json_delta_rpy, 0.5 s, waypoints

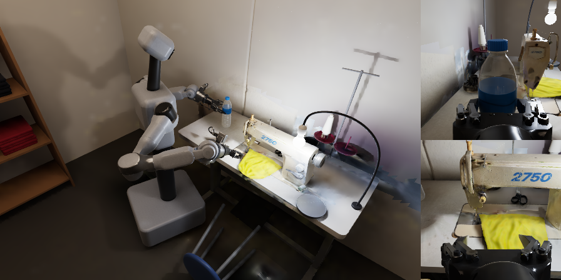R 303 -441 930, 77 32 -56, 38 -92 -1, 88. L 478 -38 925, 52 -81 -27, -85 -53 -1, 63. Camera -320 -1334 1834, 36 71 -61, 89 -46 0

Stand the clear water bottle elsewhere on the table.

{"left": {"position": {"x": 180.3, "y": -95.0, "z": 9.4}, "rotation": {"roll": 0.0, "pitch": -0.2, "yaw": 13.9}, "grip": 0.25}}
